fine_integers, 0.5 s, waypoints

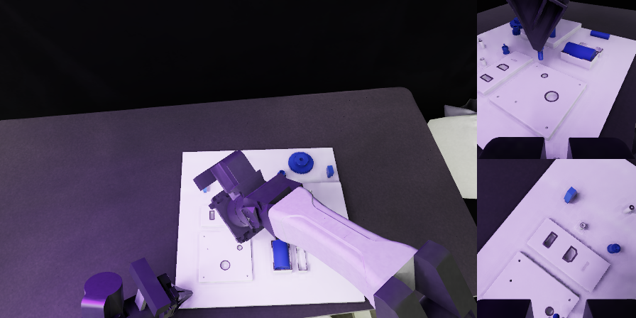R 340 -33 75, 39 24 -89, 54 -84 1, 9. L 244 89 17, 45 -80 -39, -87 -49 0, 0. Camera 14 7 814, 57 -6 -82, -11 -99 0
34016,-3250,7538,-28154,-8301,-6866,929,24354,8876,1653,19253,-11302,12814,0

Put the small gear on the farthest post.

33155,-2678,5458,-28180,-8533,-6295,0,24052,8971,1193,19428,-11284,12593,0
